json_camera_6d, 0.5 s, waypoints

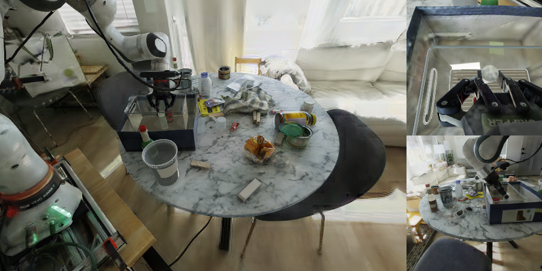R -189 -98 846, 1 100 8, -100 0 7, 33. Camera 576, -6 -73 -68
{"arm": {"position": [-0.189, -0.098, 0.846], "rotation": [-0.072, 0.078, -0.994, -0.997, 0.003, 0.073], "gripper": 0.033}}

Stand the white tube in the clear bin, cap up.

{"arm": {"position": [-0.189, -0.098, 0.846], "rotation": [-0.072, 0.078, -0.994, -0.997, 0.003, 0.073], "gripper": 0.046}}
